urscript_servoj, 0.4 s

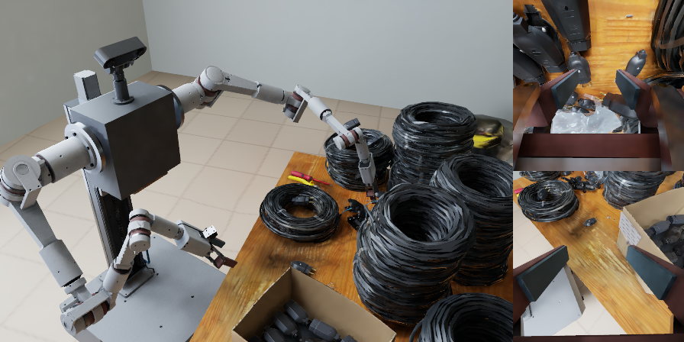R joints 138 -85 -98 -105 51 113 -20, 529 -85 233, 33 62 -71, 88 -47 0, 77. L joints -141 -39 154 -85 -46 79 129, 694 624 76, 25 26 -93, -32 93 17, 55. Torso joints 515. Base. Camera 1115 -761 1133, -48 67 -56, 81 59 0
servoj([2.4168, -1.4855, -1.7035, -1.8388, 0.8904, 1.9680, -0.3541]) # right
rq_move(3) # right
servoj([-2.4641, -0.6854, 2.6801, -1.4913, -0.8090, 1.3761, 2.2505]) # left
rq_move(77) # left
set_torso([0.515])
set_base([0.000, 0.000, 0.0000])

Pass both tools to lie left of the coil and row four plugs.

rq_move(2) # right
servoj([-2.4540, -0.6319, 2.6879, -1.4761, -0.8148, 1.3325, 2.4627]) # left
set_base([0.000, 0.000, 0.0003])
